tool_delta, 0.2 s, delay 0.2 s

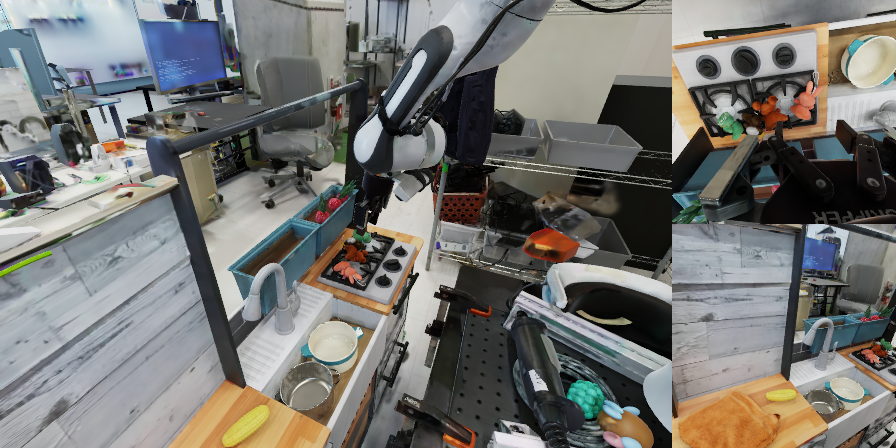R 82 451 734, -14 99 9, -55 -1 -84, 65. Camera 644, 0 52 86, 100 0 0

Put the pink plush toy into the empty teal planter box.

R491498502500498499500
